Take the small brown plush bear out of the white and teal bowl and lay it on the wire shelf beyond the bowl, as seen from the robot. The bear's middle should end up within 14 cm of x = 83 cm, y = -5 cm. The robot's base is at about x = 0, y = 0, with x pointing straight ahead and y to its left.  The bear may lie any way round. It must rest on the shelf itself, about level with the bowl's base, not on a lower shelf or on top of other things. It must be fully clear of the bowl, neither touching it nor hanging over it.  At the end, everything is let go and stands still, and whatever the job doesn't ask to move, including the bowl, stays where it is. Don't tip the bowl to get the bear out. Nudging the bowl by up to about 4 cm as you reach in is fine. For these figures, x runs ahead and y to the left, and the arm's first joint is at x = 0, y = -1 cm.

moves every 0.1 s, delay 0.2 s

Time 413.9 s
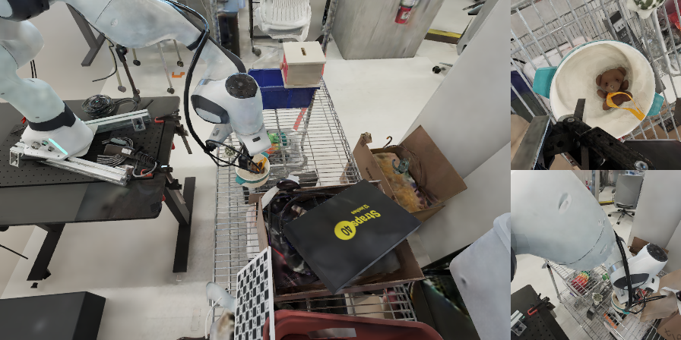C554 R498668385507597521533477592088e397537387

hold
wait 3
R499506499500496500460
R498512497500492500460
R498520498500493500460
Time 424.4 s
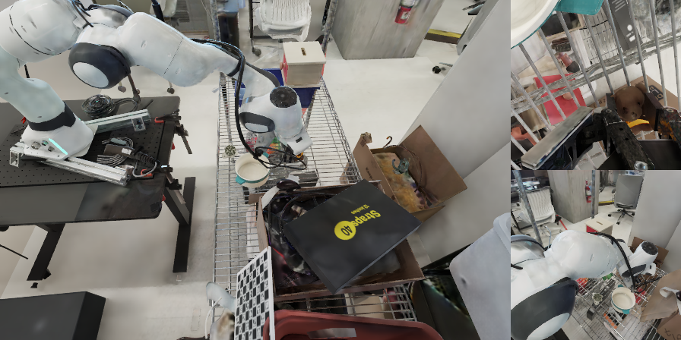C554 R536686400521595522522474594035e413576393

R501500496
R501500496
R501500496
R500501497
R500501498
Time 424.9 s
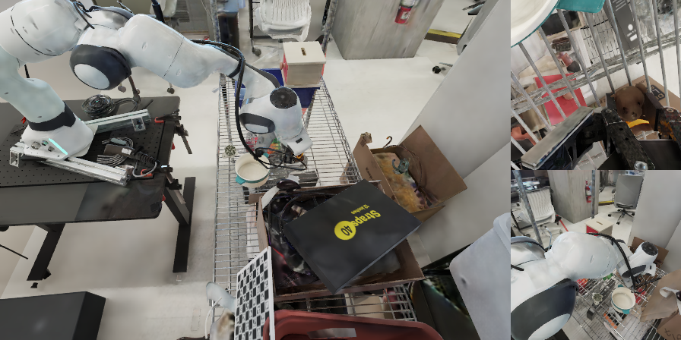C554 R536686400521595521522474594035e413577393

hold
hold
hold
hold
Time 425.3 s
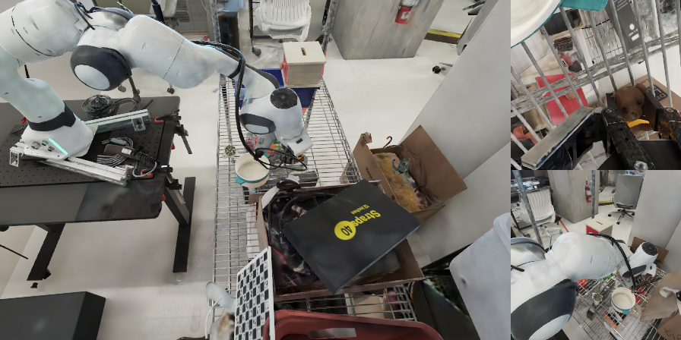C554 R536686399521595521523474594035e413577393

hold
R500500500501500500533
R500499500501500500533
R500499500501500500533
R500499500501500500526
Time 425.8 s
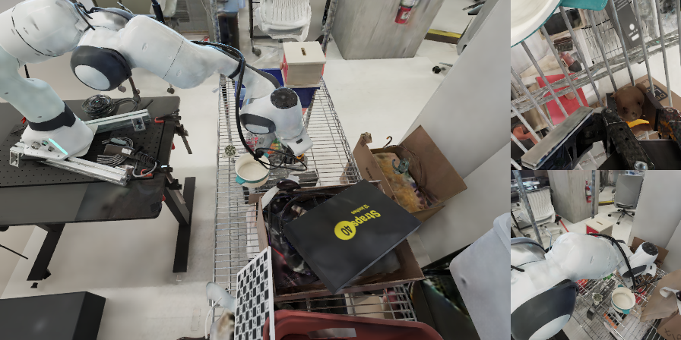C554 R536686399521595521523474594042e413577393

R499499501501500500516
R499499501501500500506
R497489499
R495478497
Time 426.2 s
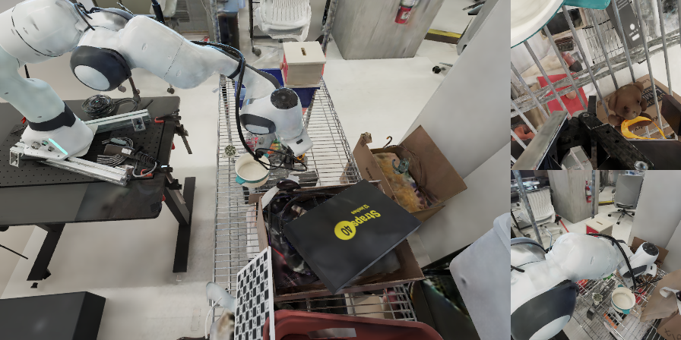C554 R536686399521595521523474594068e413577393

R490463495
R484450495
R473441497501499501508
R464437499501499502508
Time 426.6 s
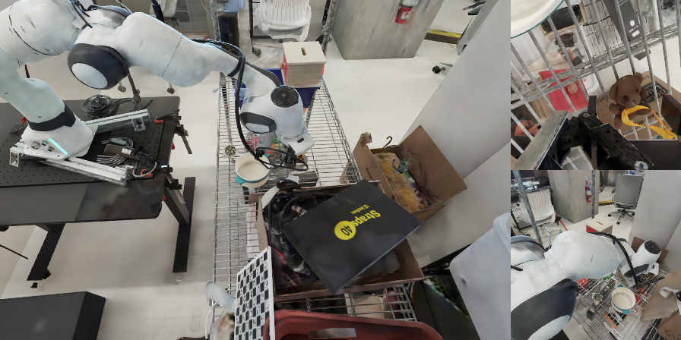C554 R538680397523595521524474594068e412572392

R457437502501499502514
R453439504501499502508
R454448505501499502511
R456456505501499501505
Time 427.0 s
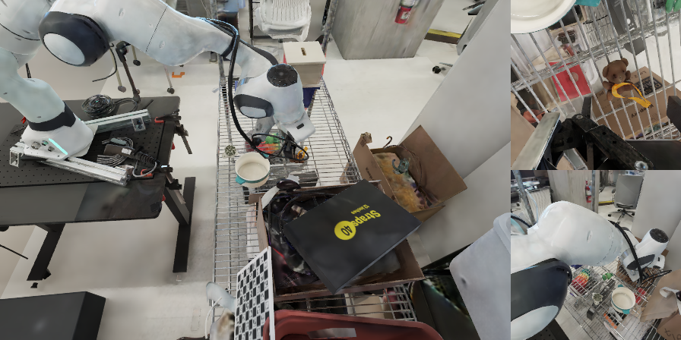C554 R533663395523595520524474594084e408557391

R464472504
R472484504
R480493504
R486497503
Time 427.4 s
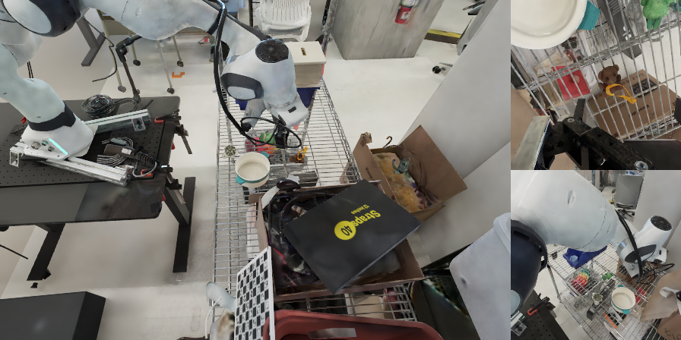C554 R526652395521596520524475594088e403544391

R490500503
R491503502
R493505501
R496505501
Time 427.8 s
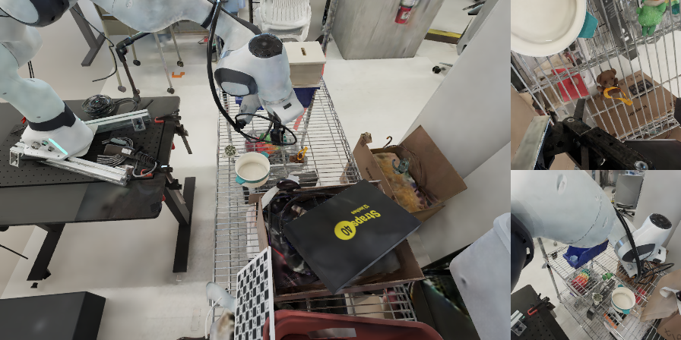C554 R523650396522595521523474594088e400541391

R500503500
R502501500
R503500500
R503500500
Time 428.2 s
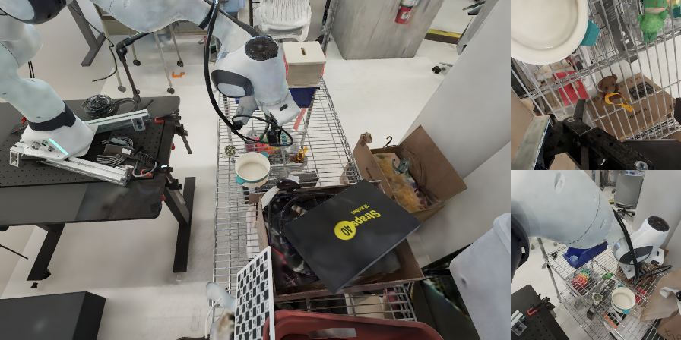C554 R522652396522595521523474594088e400540391

R503500500
R503500500
R503500500
R503500500
R503500500
R502500500
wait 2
R501502500
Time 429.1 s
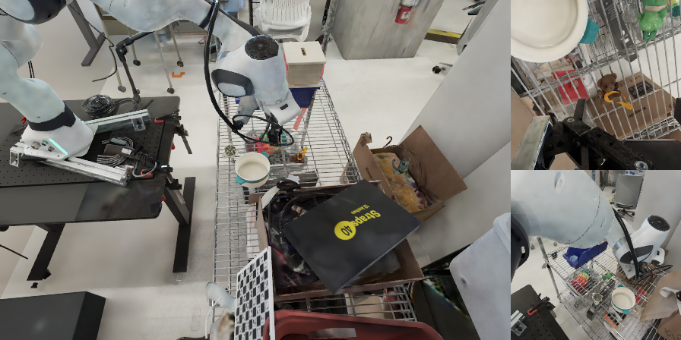C554 R522651396522595521523474594088e400540391

R501502500
R501502500
R500502500
hold
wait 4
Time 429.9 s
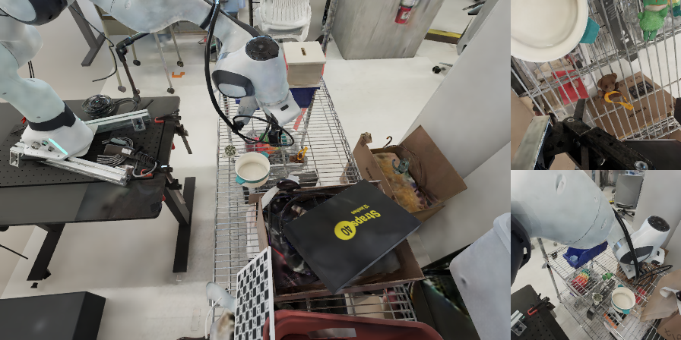C554 R522652396522595521523474594088e400540391

hold
hold
hold
hold
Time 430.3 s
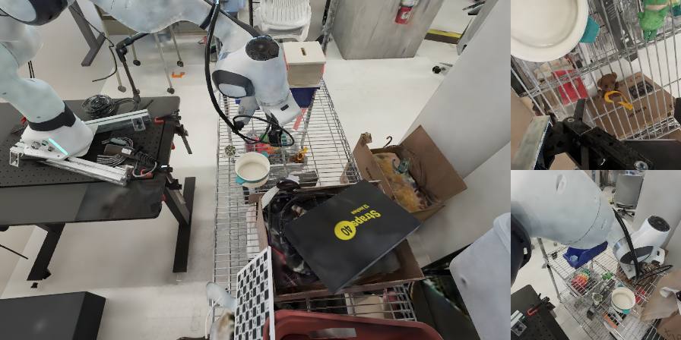C554 R522652396522595521523474594088e400540391

hold
hold
hold
hold
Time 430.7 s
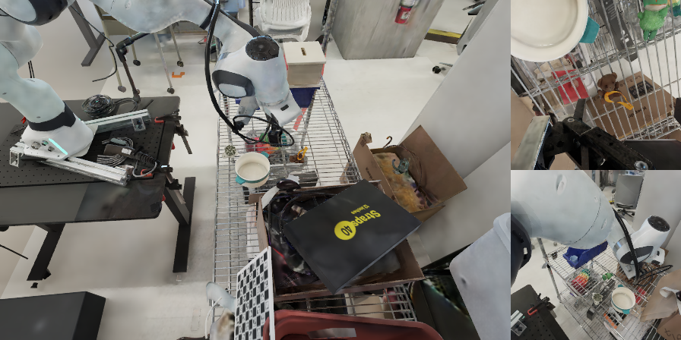C554 R522652396522595521523474594088e400540391

hold
hold
hold
hold
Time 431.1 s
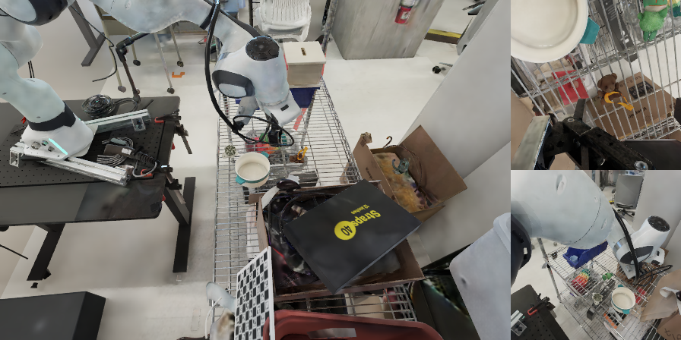C554 R522652396522595521523474594088e400540391

done
